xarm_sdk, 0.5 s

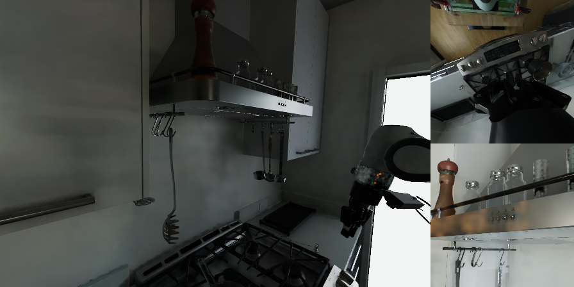R 312 54 370, 19 18 -97, 0 98 18, 25. Camera -4 684 693, 89 -45 -9, -45 -89 2
arm.set_servo_cartesian([312.4, 53.6, 369.7, 169.4, 10.7, 177.8])
arm.set_gripper_position(241)

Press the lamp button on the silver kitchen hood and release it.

arm.set_servo_cartesian([328.8, 93.3, 513.5, 166.9, 36.7, 179.4])
arm.set_gripper_position(4)
